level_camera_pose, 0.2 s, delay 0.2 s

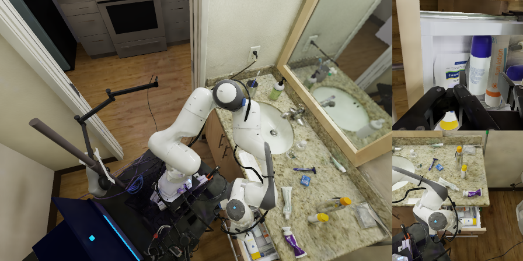R 266 1024 98, 36 93 -1, 89 -34 31, 45. Camera 996, 0 85 53, 100 0 0
R566756274536593499589466531045

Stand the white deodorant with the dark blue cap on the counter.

R570763274543590502586458531045
